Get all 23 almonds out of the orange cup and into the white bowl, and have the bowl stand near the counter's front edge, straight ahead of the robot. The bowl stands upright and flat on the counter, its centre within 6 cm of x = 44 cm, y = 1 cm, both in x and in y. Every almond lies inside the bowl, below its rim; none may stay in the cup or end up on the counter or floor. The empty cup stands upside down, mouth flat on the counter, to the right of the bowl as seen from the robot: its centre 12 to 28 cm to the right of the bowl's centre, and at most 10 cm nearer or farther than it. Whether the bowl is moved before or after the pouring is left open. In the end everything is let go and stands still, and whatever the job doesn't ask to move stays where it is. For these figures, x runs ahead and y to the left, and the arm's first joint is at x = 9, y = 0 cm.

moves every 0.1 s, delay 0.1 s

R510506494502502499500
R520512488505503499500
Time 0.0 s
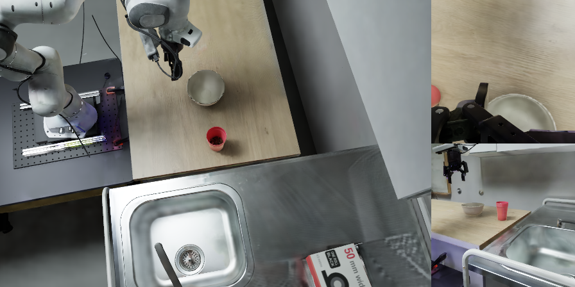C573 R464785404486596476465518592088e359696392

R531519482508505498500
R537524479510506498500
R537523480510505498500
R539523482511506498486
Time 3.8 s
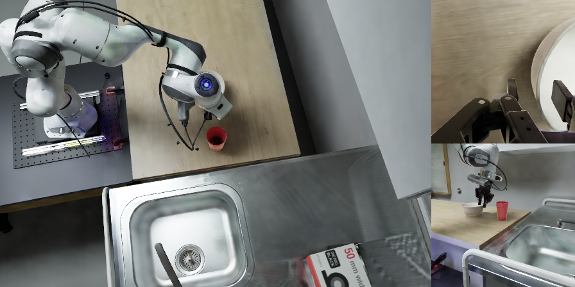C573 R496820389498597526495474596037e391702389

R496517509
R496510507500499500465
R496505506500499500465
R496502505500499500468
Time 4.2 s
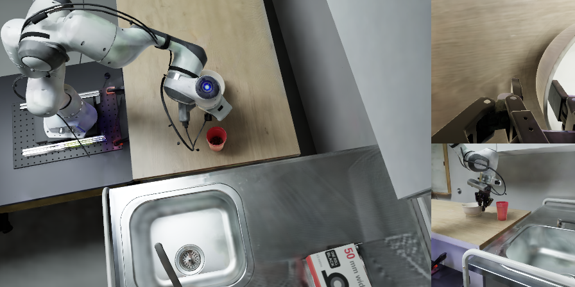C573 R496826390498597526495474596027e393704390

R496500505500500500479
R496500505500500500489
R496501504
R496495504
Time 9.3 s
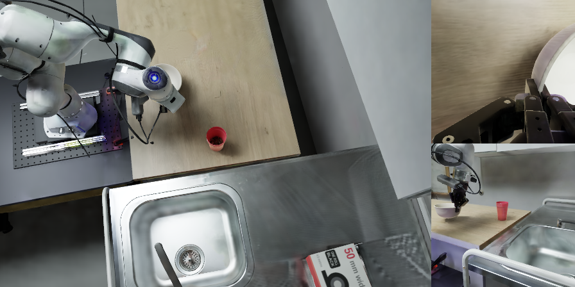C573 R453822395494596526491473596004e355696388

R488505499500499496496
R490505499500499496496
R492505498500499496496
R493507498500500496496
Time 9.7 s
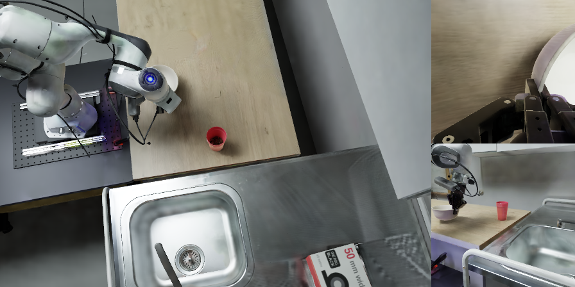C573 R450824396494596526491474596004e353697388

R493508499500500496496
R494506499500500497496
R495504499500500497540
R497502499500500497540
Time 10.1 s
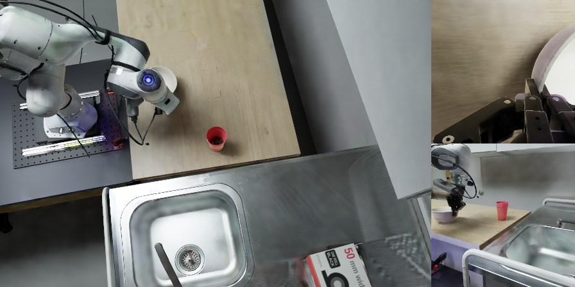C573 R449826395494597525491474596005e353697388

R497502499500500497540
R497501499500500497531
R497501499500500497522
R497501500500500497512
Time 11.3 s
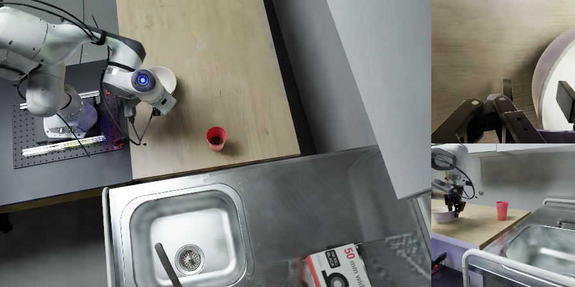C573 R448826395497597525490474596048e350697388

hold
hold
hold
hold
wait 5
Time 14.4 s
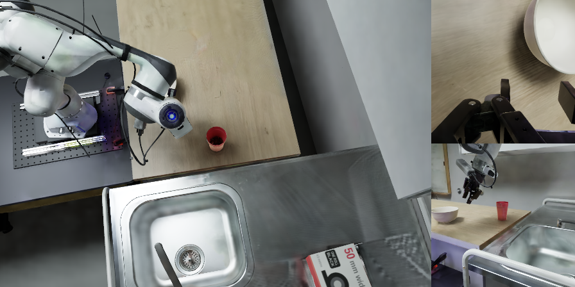C573 R461805380483586548524456587053e369697385

R534488465511516523513
R535489464511516522507
R536491463511516522513
R536492462511516523507
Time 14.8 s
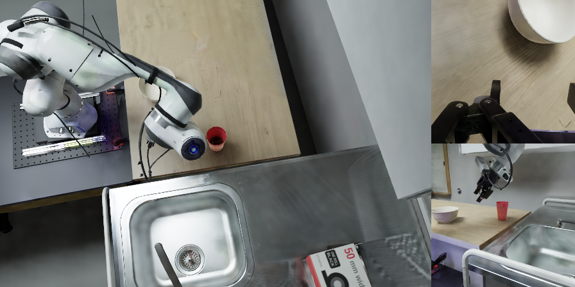C573 R470801371477575562546452575068e389703380

R536494461511515523513
R536496461511515523507
R535499461511515523511
R534501462510514523505
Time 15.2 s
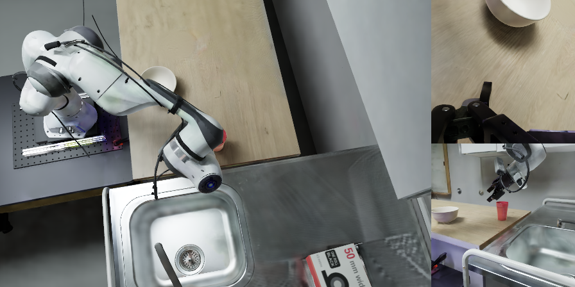C573 R481800361477562575566453559083e407715371

R532503463510514523505
R531504464510514523500
R529506466510513523500
R527507467511513523500
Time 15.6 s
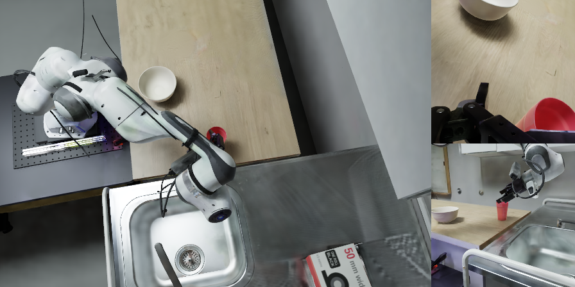C573 R491802352481547586582460540088e418732359

R524510470511512523500
R521512472510512523500
R513509481506507518500
R510509485506506517500
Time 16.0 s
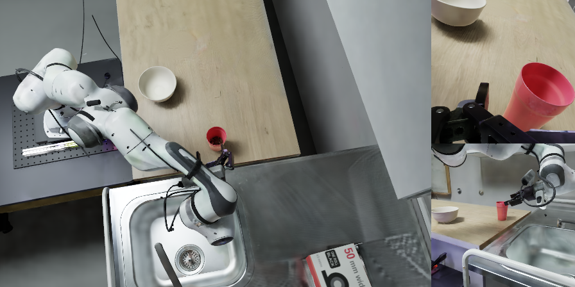C573 R499806343489532594593471521088e422750347

R508507489505506517500
R507505491505505515500
R504506492505505515500
R502506494505505514500
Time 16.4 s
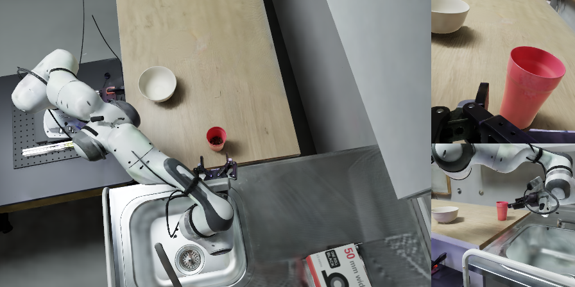C573 R503809340494524597598481511088e421762341

R500505495504505513500
R500504497504504513500
R500503498503504512500
R501503499503505512500
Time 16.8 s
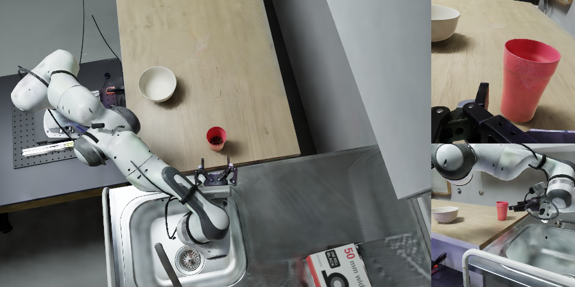C573 R504812338498517598599489504088e421767338

R501504499503505512500
R501503500502504510500
R501501501501503509500
R502499502501502507500
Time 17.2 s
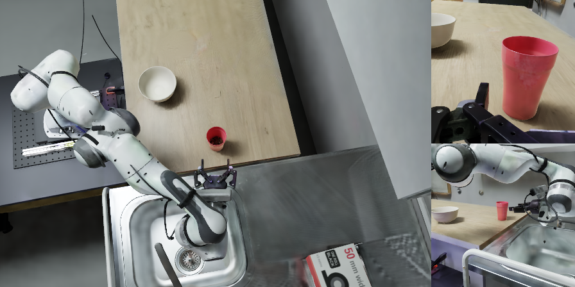C573 R504814337501514599600494500088e420768338

R502498502500501506500
R502498502500501506500
R501498502499501506500
R501499501499501505500
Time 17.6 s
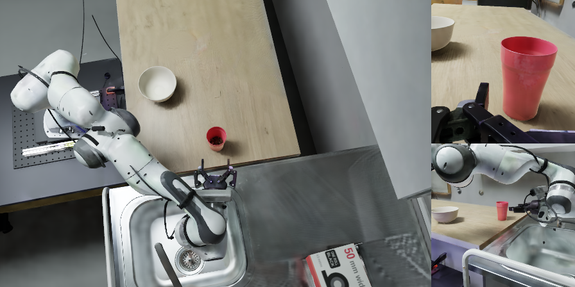C573 R504814337501513599600497499088e420769338

R501498501499501503500
R500498501
R500498502
R500498502
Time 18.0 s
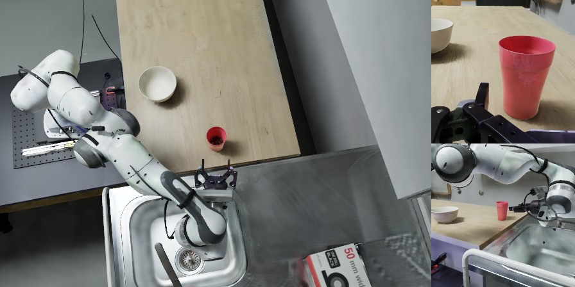C573 R505814337502514599600500498088e420768338

R499498502
hold
hold
R499502500
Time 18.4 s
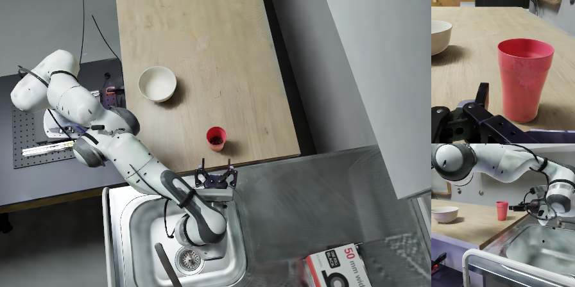C573 R505813337502514599600500498088e420767338

R498503499
R498503499
R498503499
R499502499
R499502500
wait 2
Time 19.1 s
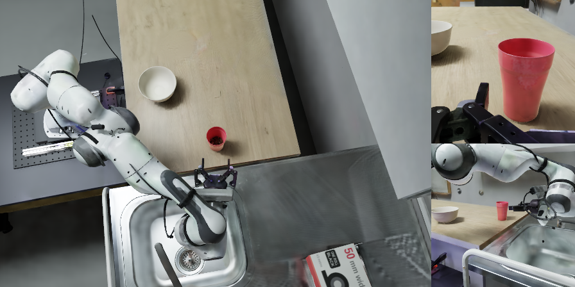C573 R505814337502514599600500498088e420766338

hold
hold
hold
R500503507
R500507516
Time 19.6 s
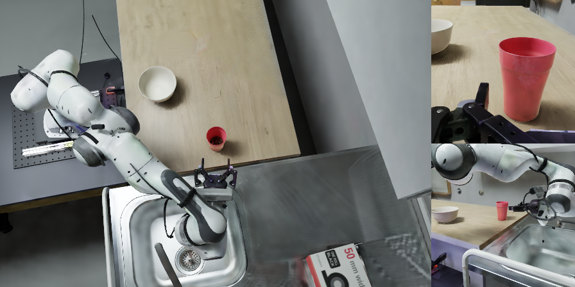C573 R504814338502514599600500498088e420766339

R501511528
R501513538
R500511544
R498508547
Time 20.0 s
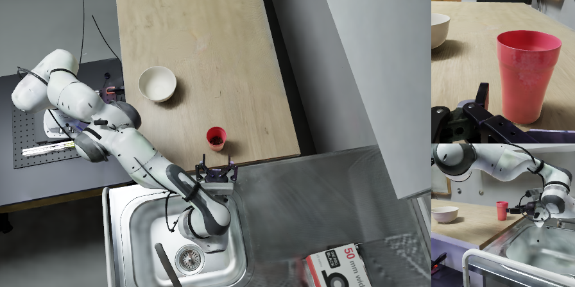C573 R505818344501515599600499499088e422762342

R496503534
R495499529
R495498525
R496497517
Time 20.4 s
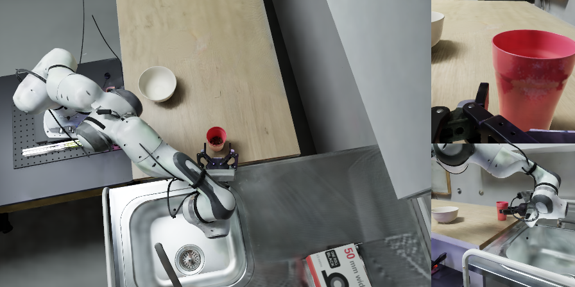C573 R506821356500515599600499500088e425755348

R496497512501502501460
R497497507501501501460
R498498503501501501460
R499498502501501500460
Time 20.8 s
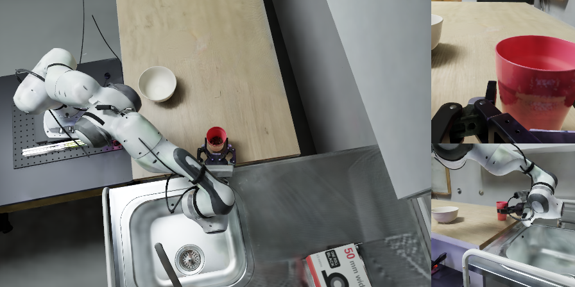C573 R505821358500515599600500500071e425751350

R500499502501501500460
R500499502501501500460
R501499502500501500460
R501499501
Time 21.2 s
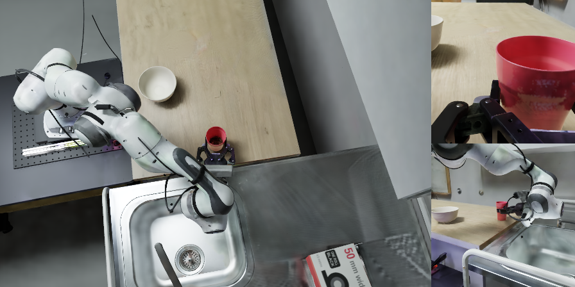C573 R504821358501514599600500499067e424751350

R502499501
R502499501
R501499501
R501493501
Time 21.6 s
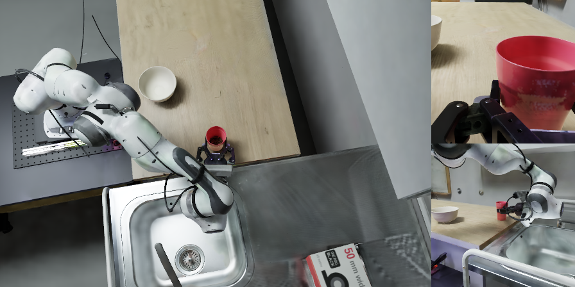C573 R505820359501515599600500499067e424750350

R501487500
R500482499
R500479499
R499477500
R498476500
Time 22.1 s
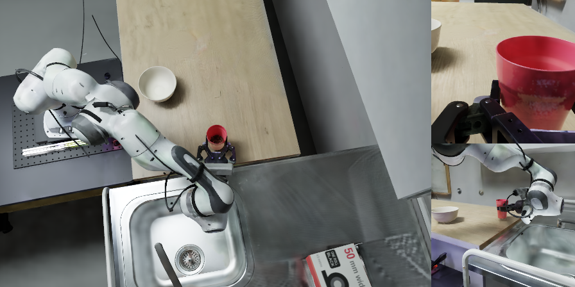C573 R505817359502515599600498498067e423748351

R498482500502500503490
R498488500502500503490
R497493501502499503490
R497496501502499503490
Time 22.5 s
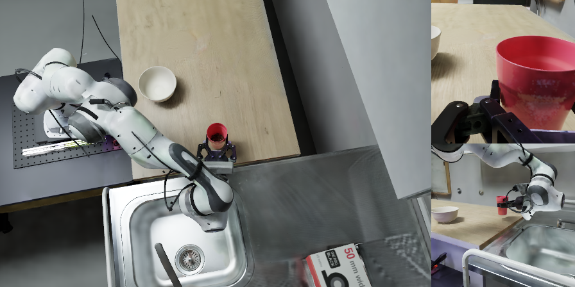C573 R505812359502516599600498498067e422745351

R497497500502499503490
R497496500502499503490
R498496499
R498496499
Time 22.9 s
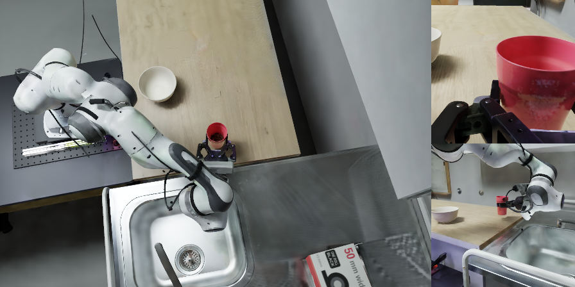C573 R505812359502515599600500498067e422745351

R499497498
R500498498
R501499497
R501500497
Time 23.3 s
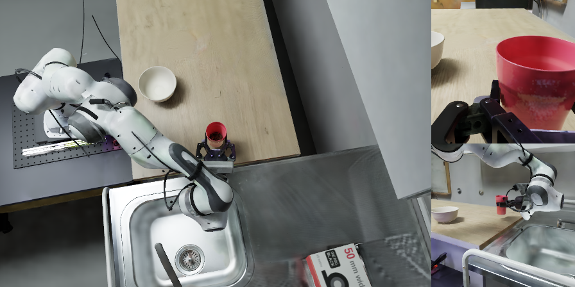C573 R504811359501514599600501499067e422745351

R501500497
R502500498
R502501499
R502502500
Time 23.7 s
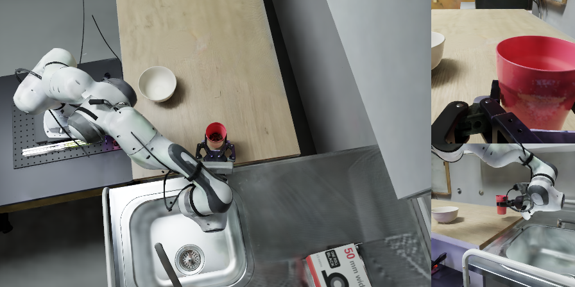C573 R504811359501514599600501499067e422745351

R501502500
R501502501
R501502501
hold
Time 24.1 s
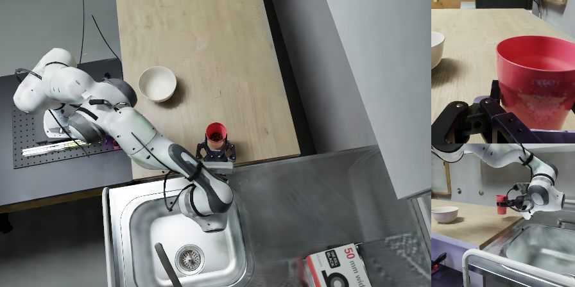C573 R505811359501514599600500499067e422745351

hold
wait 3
R497497504499499495490
R493495510499498491490
R489492516497497486490
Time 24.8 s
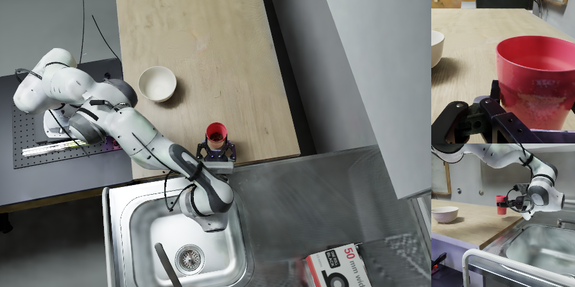C573 R505811359501514599600498500067e422745351

R484490522496496483490
R477488530495495479490
R472488536493494476490
R469489542492495474490
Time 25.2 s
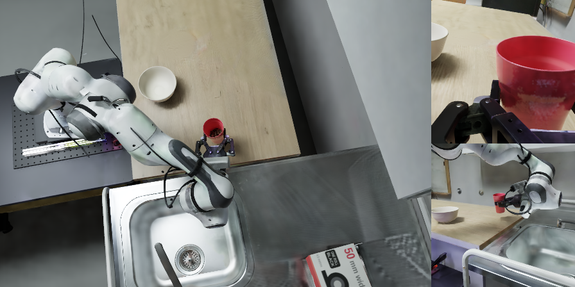C573 R502808364498514599598479505067e421740354

R466490545491495473490
R463492548491495473490
R460493549491495473490
R465496539492497479490
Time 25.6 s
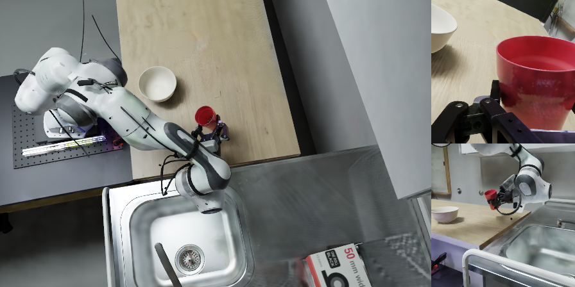C573 R496805375496520598589455513067e417728361

R464498539493498480490
R462500540493497479490
R465502535493498481490
R463503538492497481490
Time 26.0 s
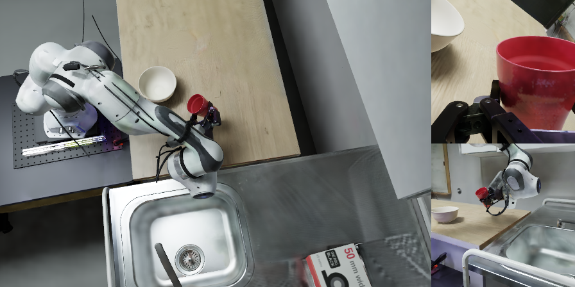C573 R490803385496523597578440517067e410719367

R461502541492496479490
R463502538492496481490
R461503541492496480490
R459504542491496479490
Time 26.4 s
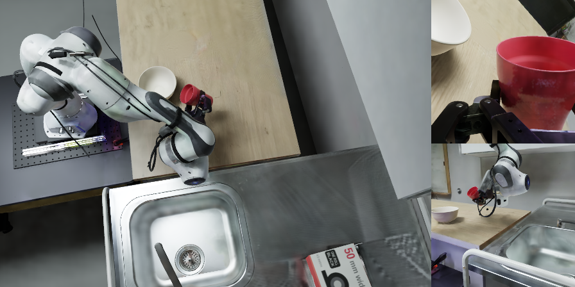C573 R484802394497526597568430521067e404712372

R461504539492497480490
R459505541492496478490
R459505542492495475490
R461506540493495473490
